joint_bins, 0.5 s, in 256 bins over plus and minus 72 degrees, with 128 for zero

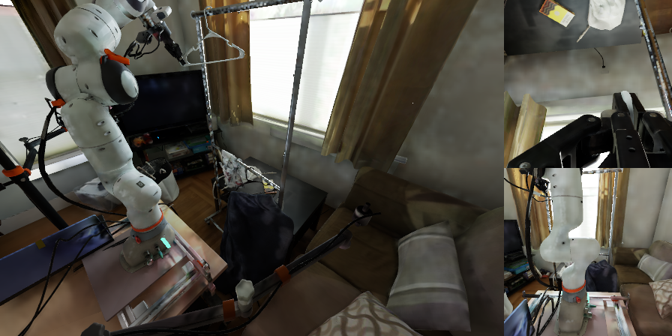R joints 10 -4 32 -71 -21 88 45, 469 312 981, 49 -7 -87, 14 99 0, 7. Camera -76 -652 1068, 61 55 -57, 67 -74 0

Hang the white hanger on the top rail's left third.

128 128 128 128 128 128 128 0
